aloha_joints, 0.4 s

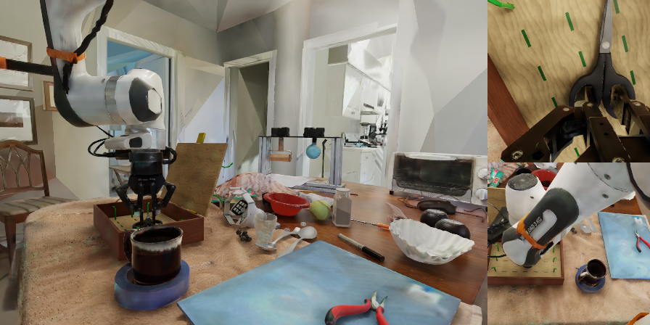R joints -7 14 29 -146 -26 156 158, 400 186 34, 0 -4 -100, 92 -39 1, 19. Camera 166 -401 233, 68 73 -9, 74 -68 3
[-0.122, 0.247, 0.504, -2.552, -0.449, 2.716, 2.750, 0.22]

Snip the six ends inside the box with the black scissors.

[-0.120, 0.254, 0.501, -2.552, -0.442, 2.723, 2.733, 0.13]
